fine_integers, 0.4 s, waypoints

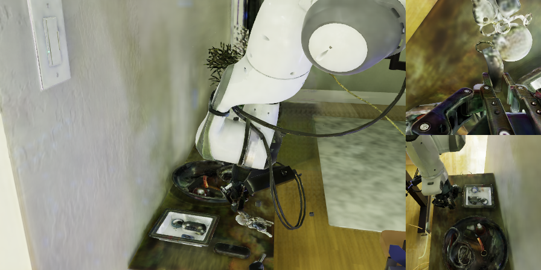R 474 -407 64, 16 -21 -97, 74 67 -2, 18. Camera 405 508 622, 17 -92 -36, -98 -18 0
47369,-40712,6388,11759,26543,-1831,1812

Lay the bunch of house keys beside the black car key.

47959,-41071,4436,11657,26374,-1706,33
